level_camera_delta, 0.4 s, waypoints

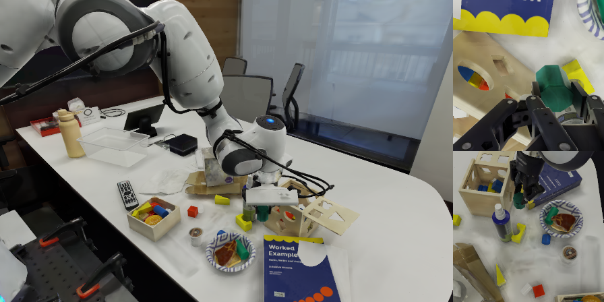R 110 552 684, 3 97 24, -100 2 5, 38. Camera 669, -1 44 90, 100 1 0

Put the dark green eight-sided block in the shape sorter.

R487488496501500502462
